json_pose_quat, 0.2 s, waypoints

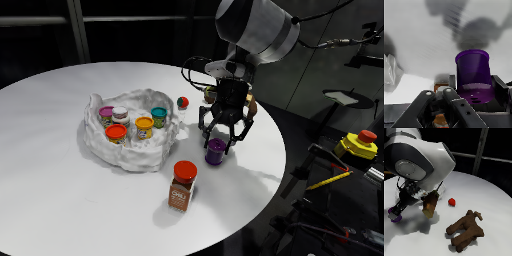R 418 138 58, -24 59 -77, -93 -38 0, 46. Camera 278 477 366, 45 -68 -58, -77 -63 14
{"arm": {"position": [0.418, 0.138, 0.058], "rotation": [0.186, -0.780, 0.527, 0.280], "gripper": 0.046}}

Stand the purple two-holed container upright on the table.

{"arm": {"position": [0.412, 0.139, 0.061], "rotation": [0.188, -0.780, 0.523, 0.287], "gripper": 0.005}}
